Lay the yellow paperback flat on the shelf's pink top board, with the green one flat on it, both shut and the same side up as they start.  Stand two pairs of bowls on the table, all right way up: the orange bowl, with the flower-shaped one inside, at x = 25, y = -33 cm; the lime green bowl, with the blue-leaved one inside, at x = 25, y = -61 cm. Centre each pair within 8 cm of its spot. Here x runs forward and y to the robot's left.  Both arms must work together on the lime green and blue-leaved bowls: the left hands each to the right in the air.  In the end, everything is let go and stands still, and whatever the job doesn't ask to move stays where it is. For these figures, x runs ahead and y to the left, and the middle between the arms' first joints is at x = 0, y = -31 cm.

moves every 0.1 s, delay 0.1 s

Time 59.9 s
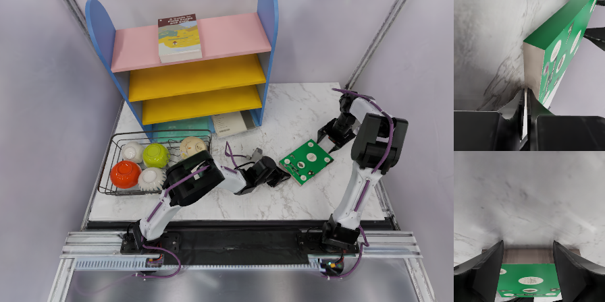C560 R603713374500600499558499419059 L559714343569555547545416532003

L498496504
L500496502
L501496501
L502496501
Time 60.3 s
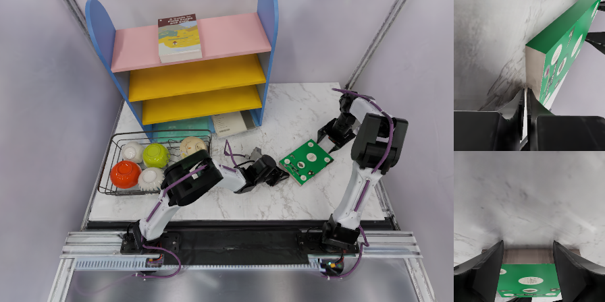C560 R603713374500600499558499419059 L558714343567557547546418533003

L502496501
L502496500
L502496500
L502496500
L502496500
L502497500
L502497500
R497500497 L503495500502501499500
R495500496 L503493500502502498500
R493500494 L504493501502501498500
R492500493 L505493501502501498500
R493499494 L506493502
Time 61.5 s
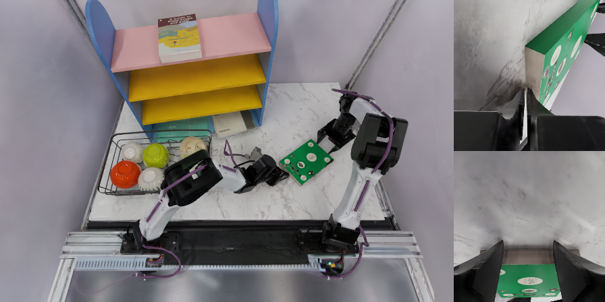C560 R603714374500600498558499419059 L558713344567557548546418533003

R494497496500500500500 L508493503
R494497496 L508494504
R494497497 L508497504
R494497497 L506499503
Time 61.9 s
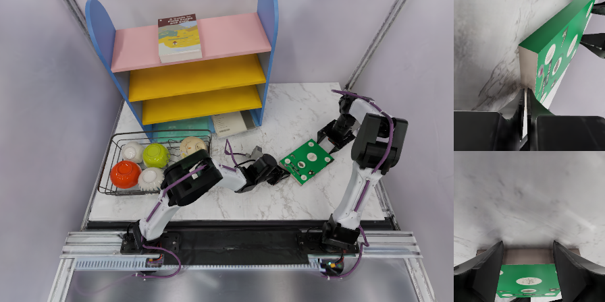C560 R603714373500600498558498419059 L559712344568556548545417532003

R494497496 L505500502
R494497497 L504503501
R495497497 L503503501
R495497497 L503503501
